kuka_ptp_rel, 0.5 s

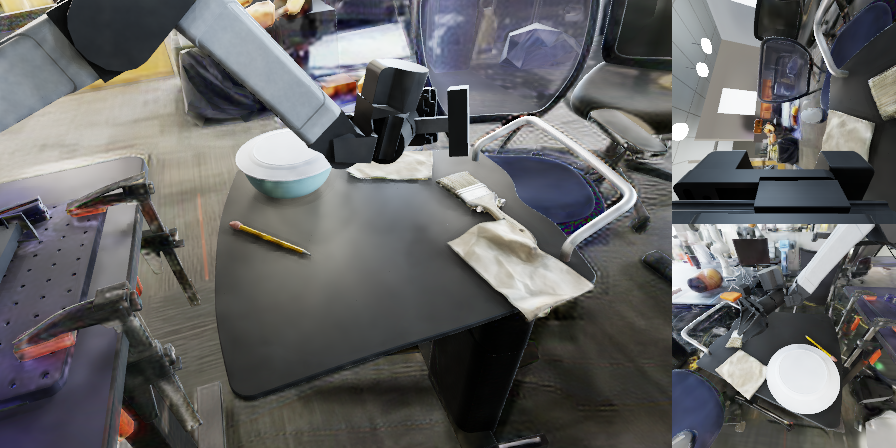R joints 2 161 108 38 -49 70, 603 181 135, 60 78 -18, 1 -23 -97, 29. Camera 338 -426 422, 20 76 -62, 95 -31 -7

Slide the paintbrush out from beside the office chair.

PTP_REL {A1 1.56, A2 -2.79, A3 -0.64, A4 -5.28, A5 16.26, A6 -15.19}
GRIP(50.3)
